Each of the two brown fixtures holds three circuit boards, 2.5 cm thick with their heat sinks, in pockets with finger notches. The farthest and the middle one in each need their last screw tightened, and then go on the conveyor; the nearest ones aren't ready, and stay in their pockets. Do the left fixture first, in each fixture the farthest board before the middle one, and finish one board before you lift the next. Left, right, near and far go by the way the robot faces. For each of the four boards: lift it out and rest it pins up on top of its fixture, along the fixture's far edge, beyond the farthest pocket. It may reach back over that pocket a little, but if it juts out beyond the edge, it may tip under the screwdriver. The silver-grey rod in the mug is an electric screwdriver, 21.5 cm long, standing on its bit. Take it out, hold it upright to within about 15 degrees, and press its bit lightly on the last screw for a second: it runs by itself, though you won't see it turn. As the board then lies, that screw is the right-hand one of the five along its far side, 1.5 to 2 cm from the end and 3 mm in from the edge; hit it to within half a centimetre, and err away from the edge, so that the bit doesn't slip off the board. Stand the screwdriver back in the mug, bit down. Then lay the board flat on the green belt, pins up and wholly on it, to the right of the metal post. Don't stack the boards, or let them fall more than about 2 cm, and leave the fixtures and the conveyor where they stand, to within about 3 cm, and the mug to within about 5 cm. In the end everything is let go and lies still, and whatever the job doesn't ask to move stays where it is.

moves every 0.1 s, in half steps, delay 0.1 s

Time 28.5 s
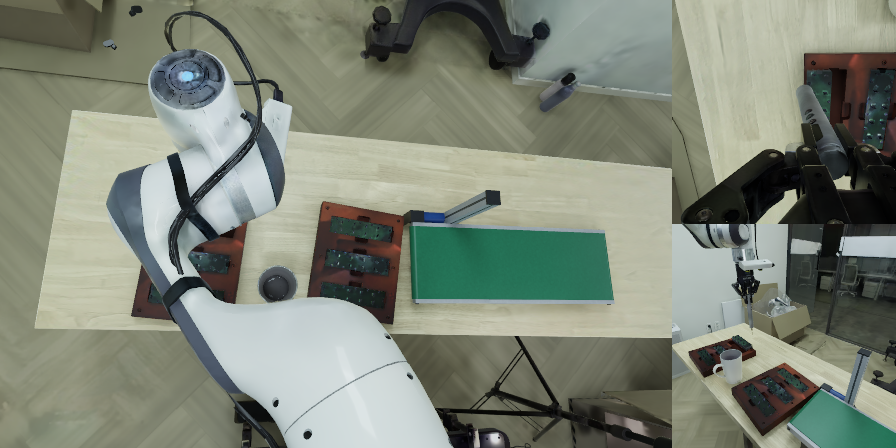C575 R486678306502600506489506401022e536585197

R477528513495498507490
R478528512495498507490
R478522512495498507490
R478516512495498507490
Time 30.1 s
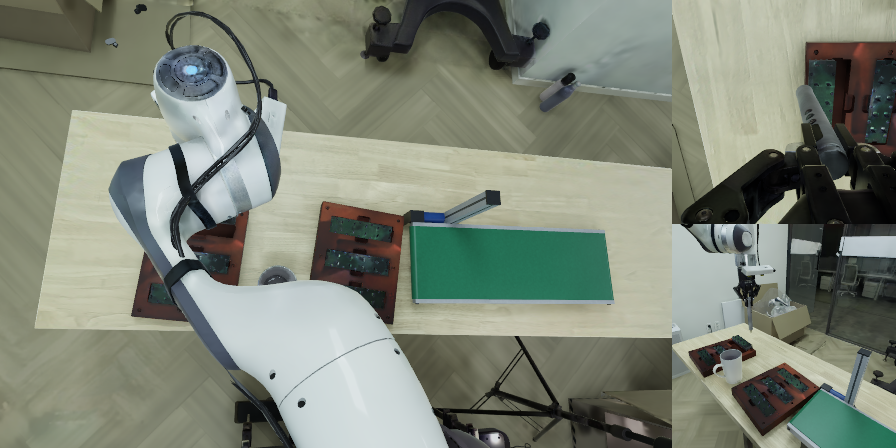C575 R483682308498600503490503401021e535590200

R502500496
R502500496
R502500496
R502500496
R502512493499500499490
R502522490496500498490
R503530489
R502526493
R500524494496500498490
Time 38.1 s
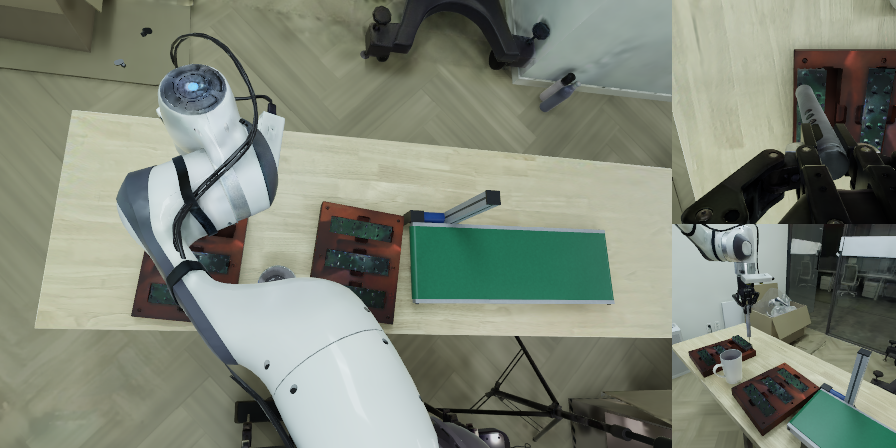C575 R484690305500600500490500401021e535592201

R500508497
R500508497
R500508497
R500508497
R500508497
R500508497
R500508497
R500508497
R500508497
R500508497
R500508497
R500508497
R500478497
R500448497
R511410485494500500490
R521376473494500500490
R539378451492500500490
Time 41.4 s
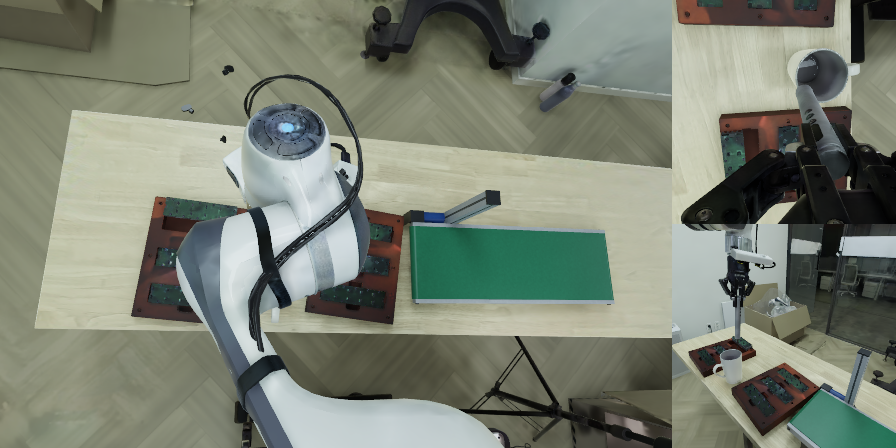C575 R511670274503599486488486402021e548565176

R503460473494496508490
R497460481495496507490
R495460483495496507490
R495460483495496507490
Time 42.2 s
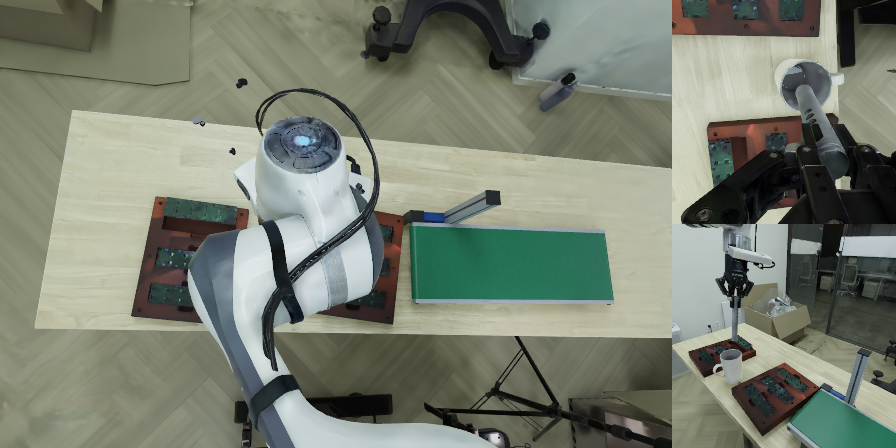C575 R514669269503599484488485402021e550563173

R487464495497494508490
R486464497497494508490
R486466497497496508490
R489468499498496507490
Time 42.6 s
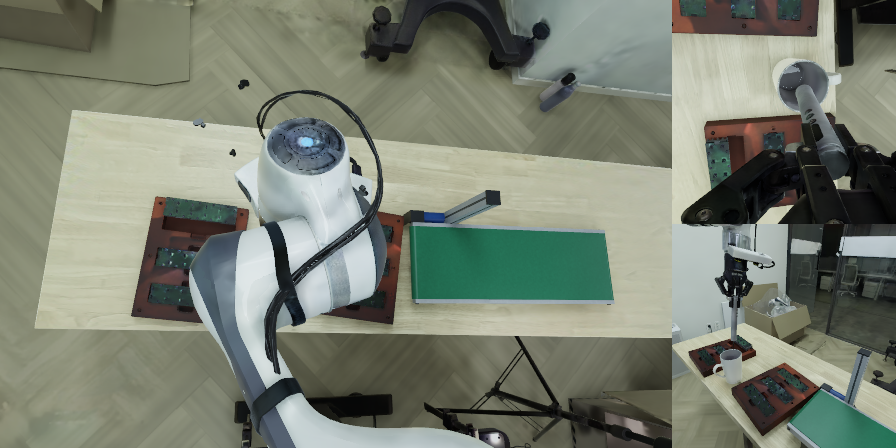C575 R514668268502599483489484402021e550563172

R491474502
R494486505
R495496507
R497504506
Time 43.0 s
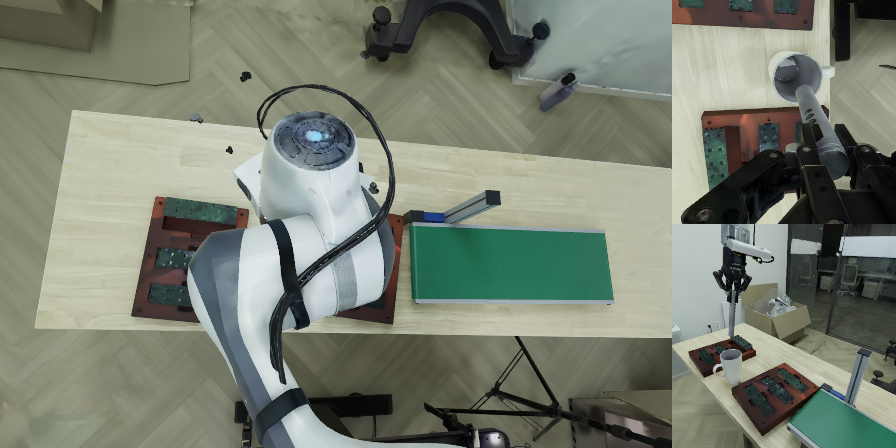C575 R513664268500599483491483402021e550562170

R498506504
R498508504
R500506506
R500506506
R498502504
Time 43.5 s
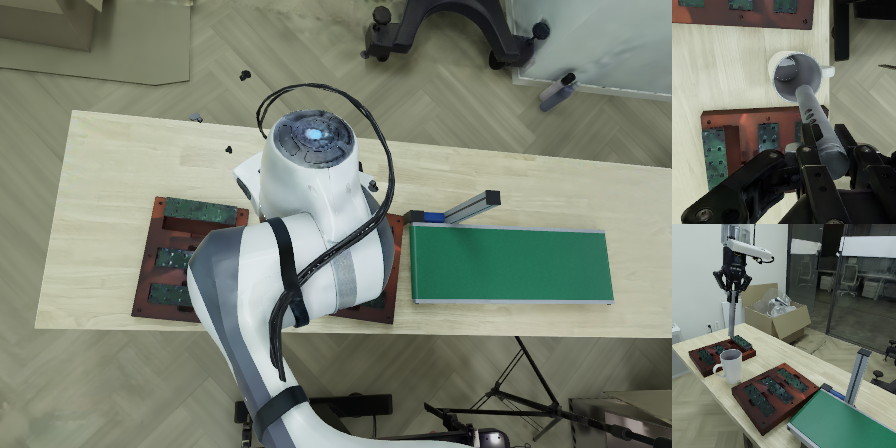C575 R513664268500599483491483402021e550562171

R498500504
hold
hold
hold
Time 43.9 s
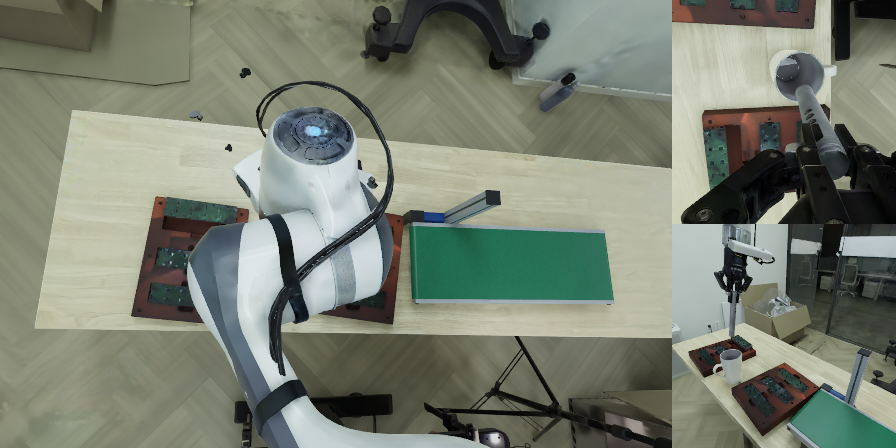C575 R513664269499599483491483402021e550563172

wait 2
R501526501493500498490
R501552504489500499490
R501578510485500498490
R501596516480500499490
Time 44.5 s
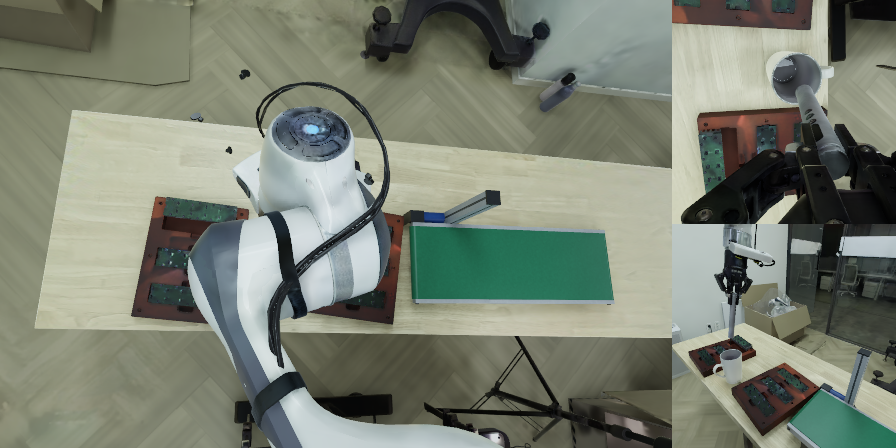C575 R513669268500598479491479403021e550565176

R501602518479500498490
R502602523479500498490
R500600524479500498490
R502596526479500498490
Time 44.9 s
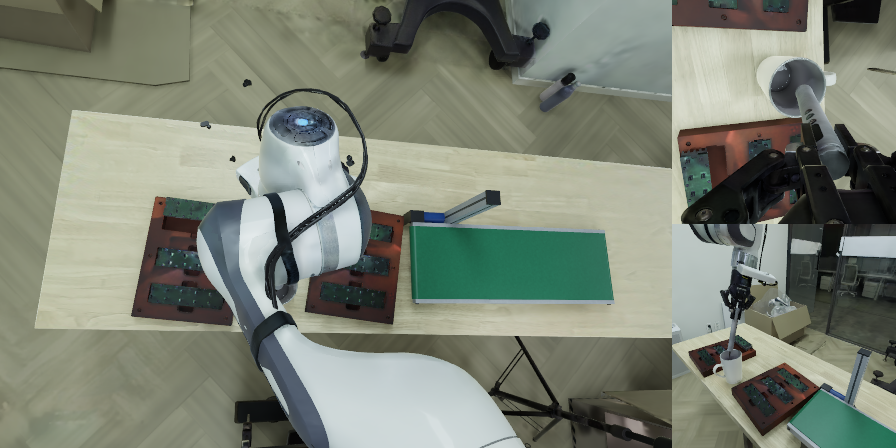C575 R513684270500595468490469406021e548572186

R503596521482500498490
R503596519485498498490
R504586510490498498490
R506574503494498500490
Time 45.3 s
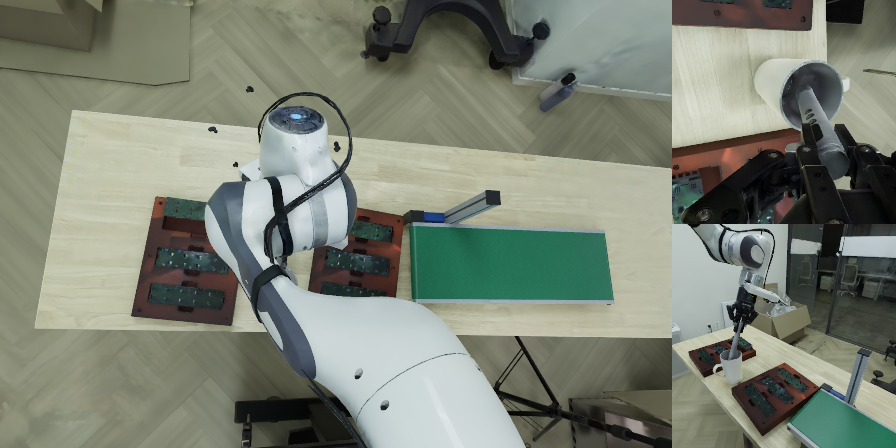C575 R512699271500592460490460409021e547581196

R506548503
R505526506
R505510509
R505506509
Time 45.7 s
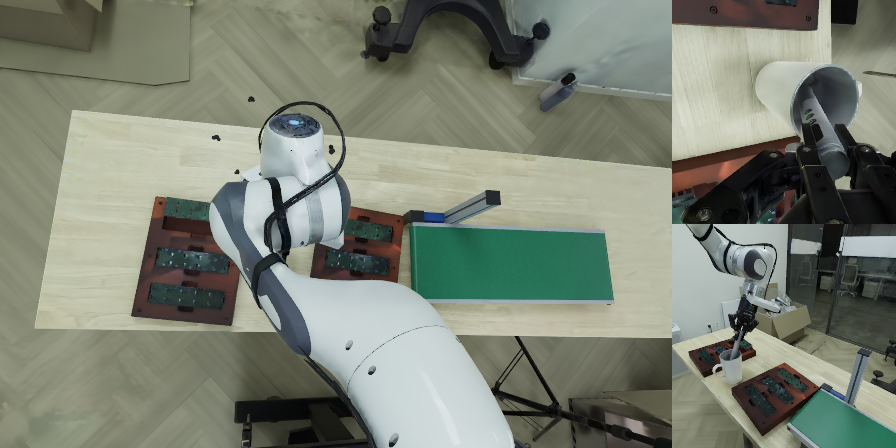C575 R512704270500590457490458410021e547585199

R504504507504498499540
R505506506504498499540
R505506506504500499540
R504506504503500497539
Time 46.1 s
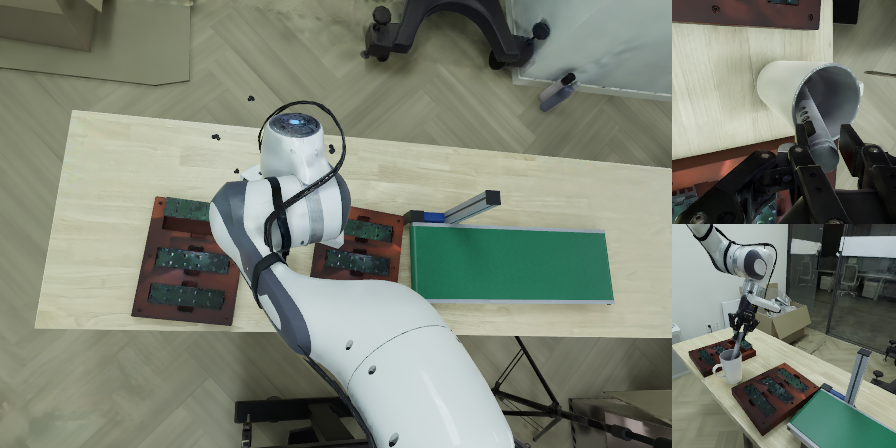C575 R512704271500591458490458410039e547585199

R504506502503500497530
R501504499503498497522
R500504497500498497513
R503504494
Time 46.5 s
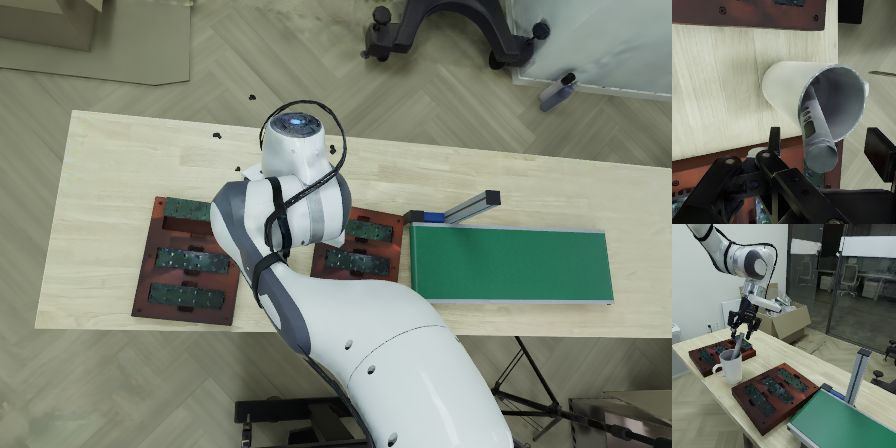C575 R513704272500591459490459409068e546585199

R504504496
R504502496
R504500496
hold
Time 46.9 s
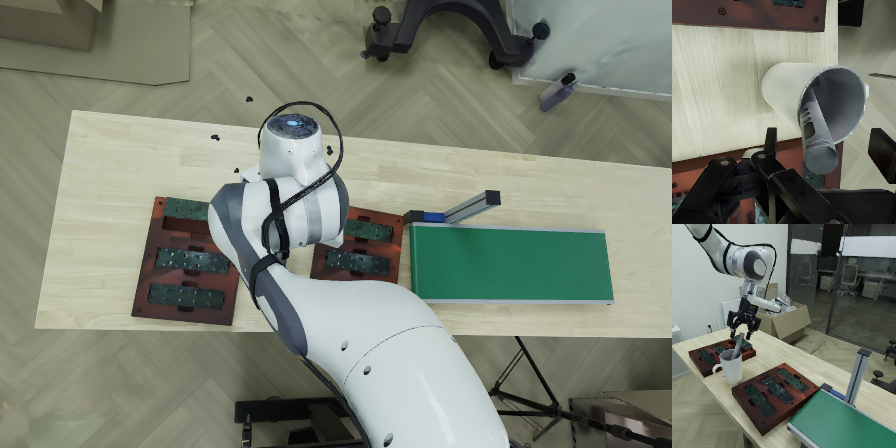C575 R513705271501591459490459409070e546585199

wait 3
R499470511
R499442523
R491414543503500500505
R482394557506502500505
R460426560510502502500
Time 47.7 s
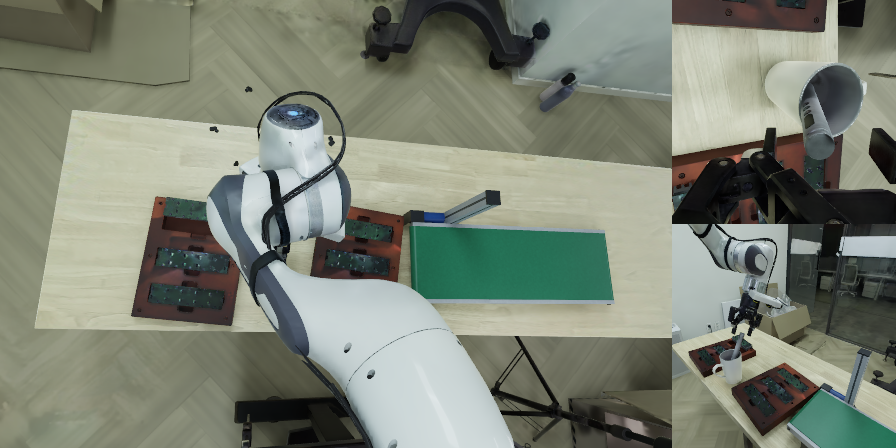C575 R512697276501592461491461408076e546585199

R441468560514502501500
R428506552516502499500
R418534553518502499500
R415550558520502501500
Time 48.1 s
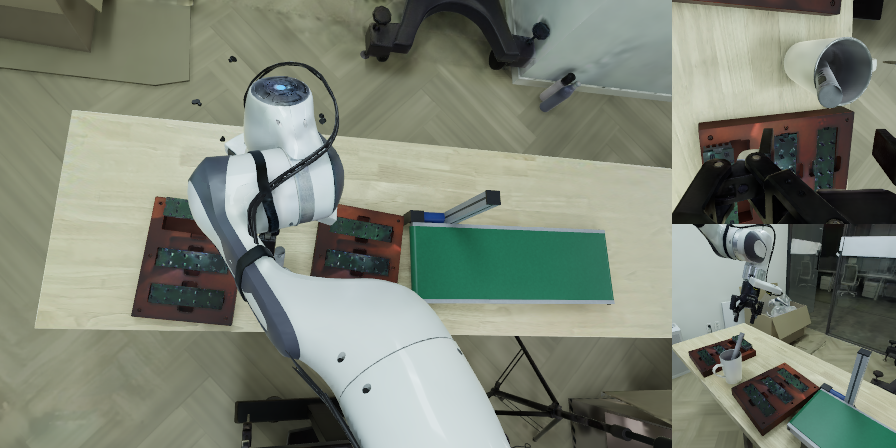C575 R504693283501595469491469405076e543586199

R417554560520504501500
R418554561521504502500
R419552563521504502500
R421550561522504504500
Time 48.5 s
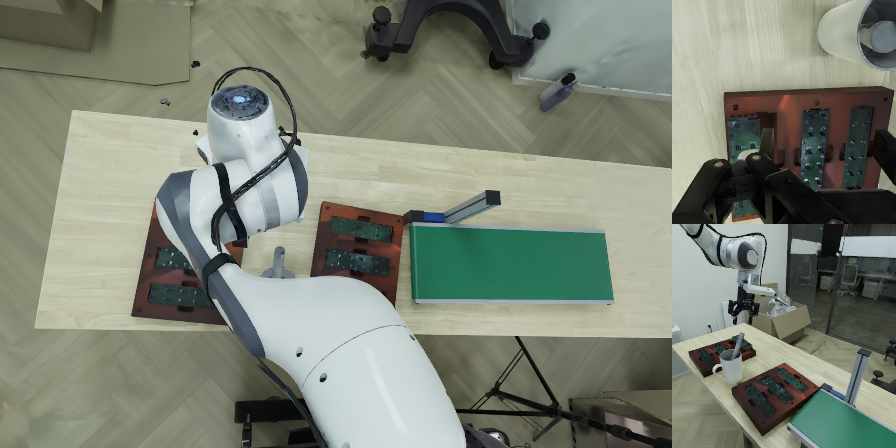C575 R493701290500598479492479402076e538591201

R419550563522506504500
R419550563522506504500
R419550563521506502500
R422552563523506501500
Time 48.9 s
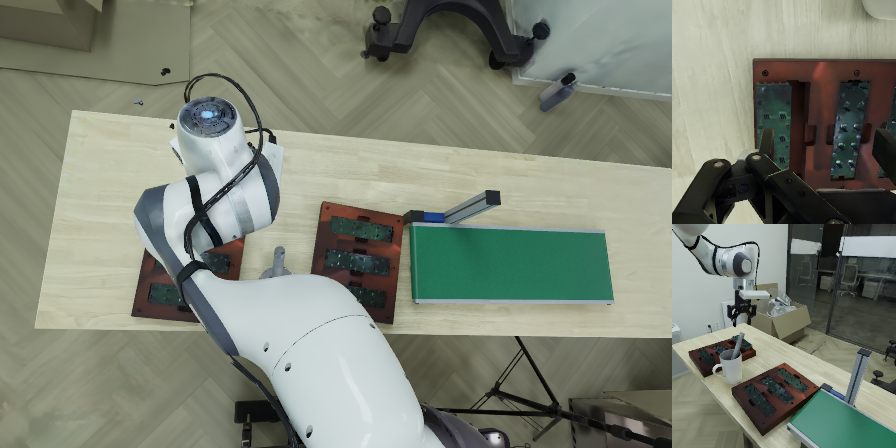C575 R482707296499600490492490401076e533597203

R425554563523506501500
R432554559520506501500
R447544551515506502500
R463544542511504501500
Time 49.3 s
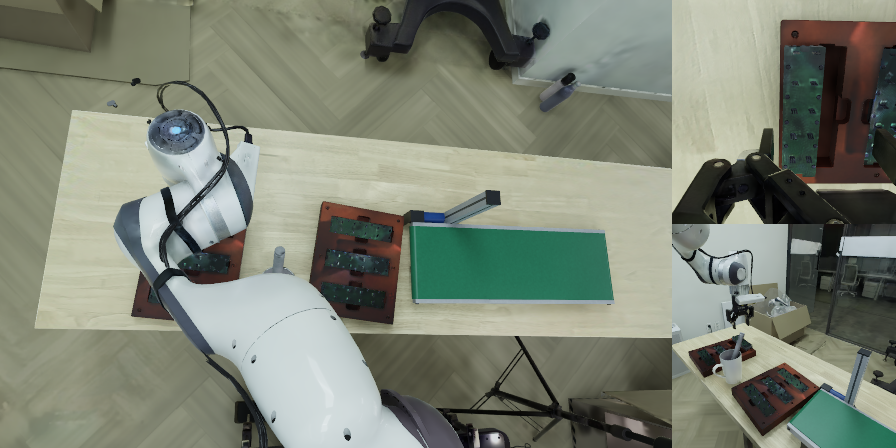C575 R472714302498600500492500400076e529603205

R476542536508506500500
R483540532507506502500
R485536528507506502500
R488532525506506500500
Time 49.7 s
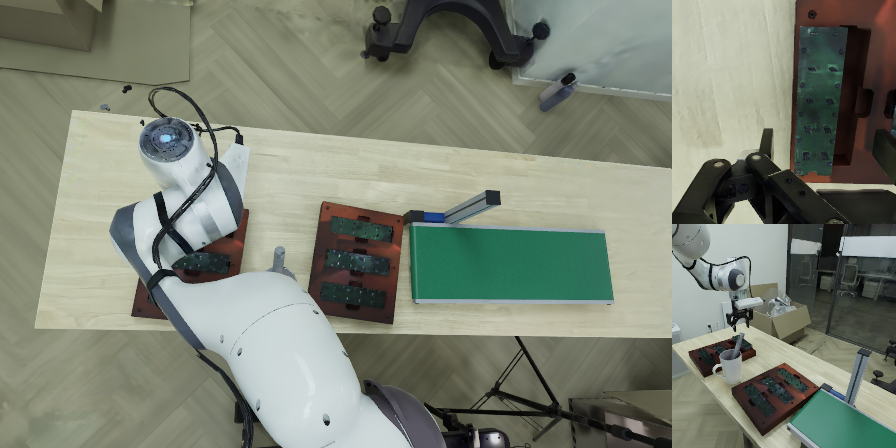C575 R469720304498600503492503400076e526609206

R488524522506506500500
R491522519503504500500
R491522517
R494524517
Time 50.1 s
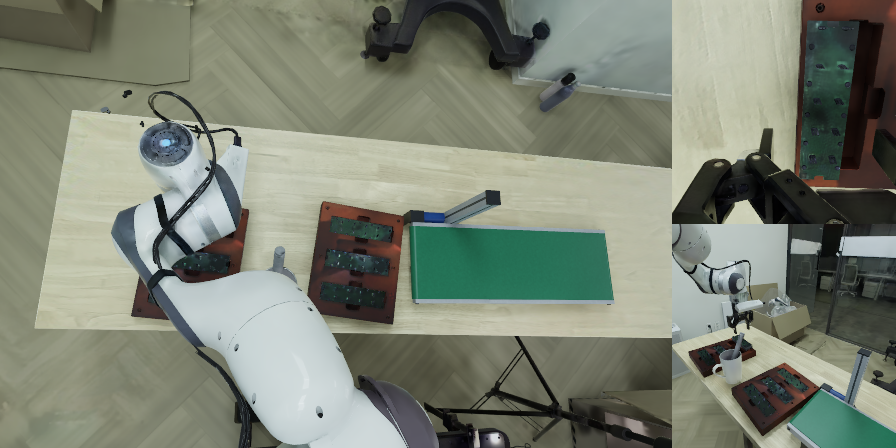C575 R468722305498600504492504400076e526611207

R495524515
R497518514
R497512514
R497508514
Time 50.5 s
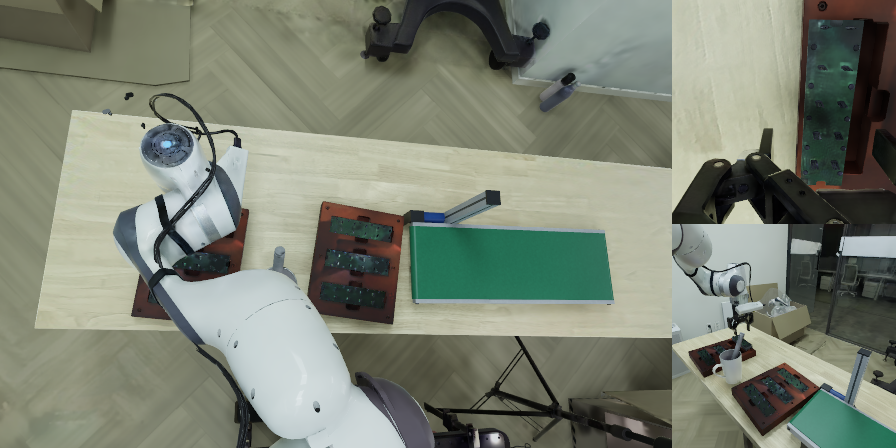C575 R468725305498600503492503400076e525613207

R497506514
R495506513
R497506511
R497506508
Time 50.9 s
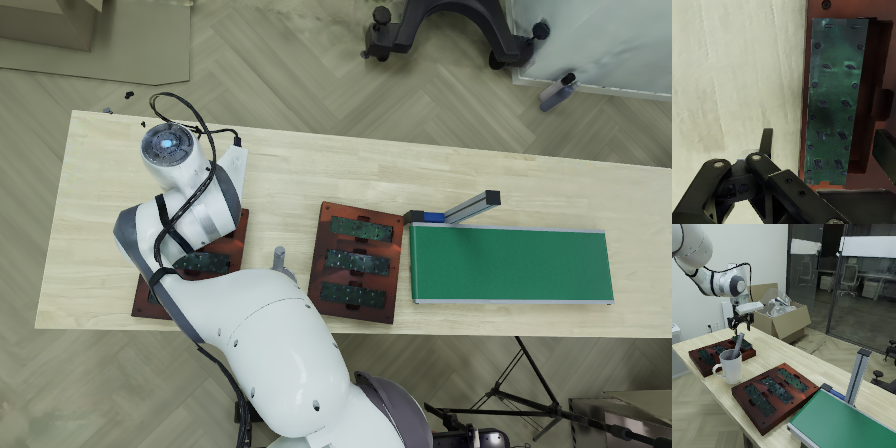C575 R468725306497600504491504400076e525614207

R498504504
hold
hold
hold
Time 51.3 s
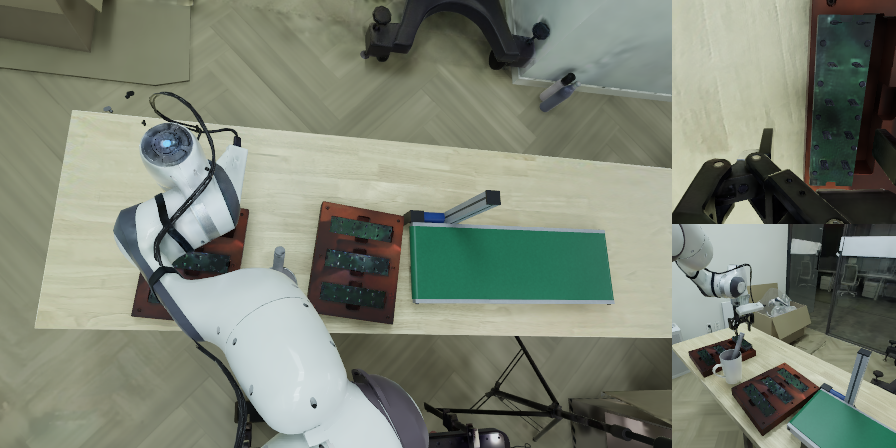C575 R467726307497600505490504401076e525616208

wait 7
R502516490499500499500
R504532483496500496500
R504534483
R505540482494500497500
R506536483
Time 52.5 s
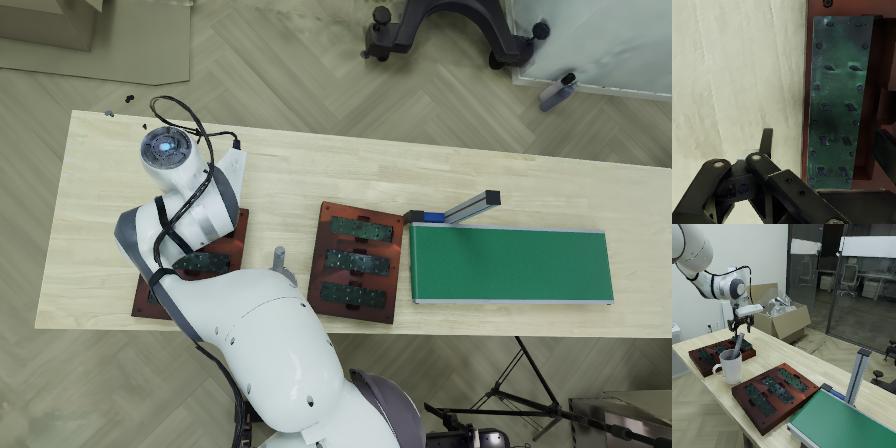C575 R468729306499600503490503401075e524617208

R508534485496500498500
R506524489
R505520490
R503518492497500500500
